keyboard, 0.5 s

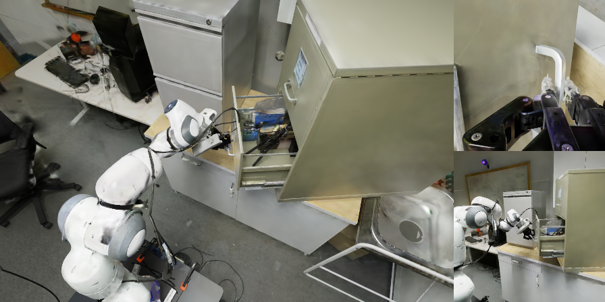R 7 883 634, 61 79 4, -79 61 -6, 12. Camera 1104, 0 82 57, 100 0 0

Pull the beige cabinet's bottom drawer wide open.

> a46 s3 j2 x12
